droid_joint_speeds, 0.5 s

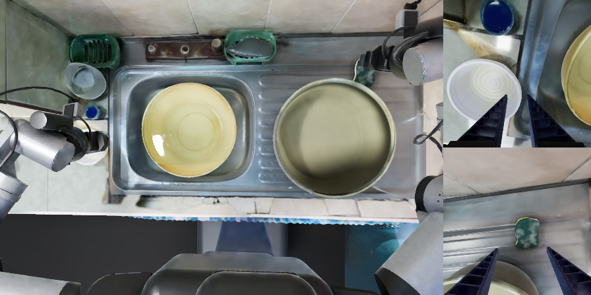R joints -66 -61 36 -67 -69 85 -69, 529 -365 241, 32 0 -95, -9 -100 -3, 74. L joints -41 97 -48 -107 91 68 54, 314 410 182, 7 2 -100, 17 -99 0, 31. Camera 297 -7 1033, 1 7 -100, 0 -100 -7

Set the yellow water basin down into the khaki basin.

[0.02, -0.04, -0.03, -0.51, -0.06, 0.16, 0.42, 0.35, -0.03, -0.01, 0.02, -0.02, 0.02, 0.02, -0.02, 0.69]
